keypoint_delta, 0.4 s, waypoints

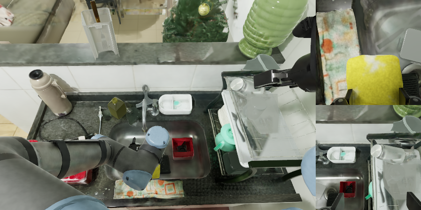R 301 354 299, 1 87 49, 100 -2 2, 88. L -35 836 201, -14 99 -9, 8 10 99, 64. Camera 901, 1 84 55, 100 -1 0

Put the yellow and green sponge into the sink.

R500500500505500500496500500 L458626549498494480501510560
